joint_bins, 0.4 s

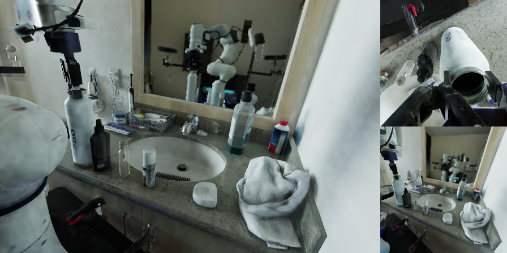R joints 16 -47 23 -152 13 109 45, 249 213 241, 6 -3 -100, 31 95 -1, 48. Camera -43 -355 389, 81 46 -38, 53 -85 10

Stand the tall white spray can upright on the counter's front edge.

128 128 128 127 128 129 128 24
